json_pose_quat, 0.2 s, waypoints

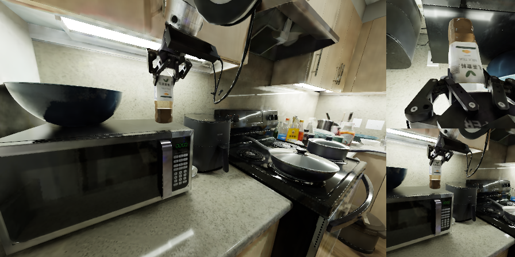R 708 297 442, 66 7 -75, -9 100 1, 56. Camera 265 422 383, 85 -48 -21, -48 -87 5
{"arm": {"position": [0.708, 0.297, 0.442], "rotation": [0.354, -0.041, 0.934, 0.019], "gripper": 0.056}}

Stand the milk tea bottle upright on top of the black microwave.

{"arm": {"position": [0.710, 0.296, 0.437], "rotation": [0.349, -0.043, 0.936, 0.019], "gripper": 0.017}}
